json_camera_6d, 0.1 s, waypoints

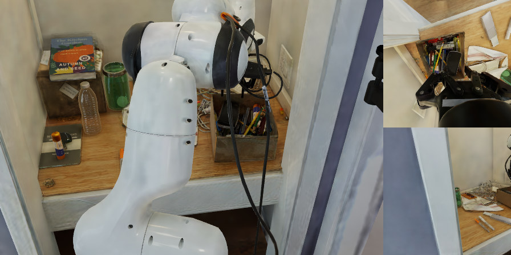R 128 -106 1359, 1 70 72, -99 -7 8, 59. Camera 961, 0 -79 -62
{"arm": {"position": [0.128, -0.106, 1.359], "rotation": [-0.107, 0.711, -0.694, -0.994, -0.072, 0.080], "gripper": 0.059}}

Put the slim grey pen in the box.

{"arm": {"position": [0.100, -0.104, 1.322], "rotation": [-0.055, 0.745, -0.665, -0.998, -0.031, 0.048], "gripper": 0.061}}
